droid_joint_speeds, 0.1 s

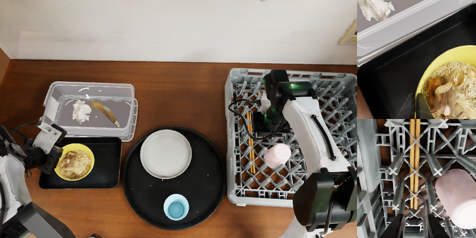R joints 4 110 98 -78 1 6, 364 -223 156, 1 -1 -100, -4 -100 1, 22. L joints 44 92 67 -51 27 66, 295 419 142, 48 -19 -85, -45 -89 -5, 4. Camera 35 39 913, 44 1 -90, 2 -100 0

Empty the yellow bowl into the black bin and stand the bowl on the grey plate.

[0.00, 0.00, 0.00, 0.00, 0.00, 0.00, 0.76, 0.11, 0.31, 0.37, -0.03, -0.07, 0.19, 1.00]
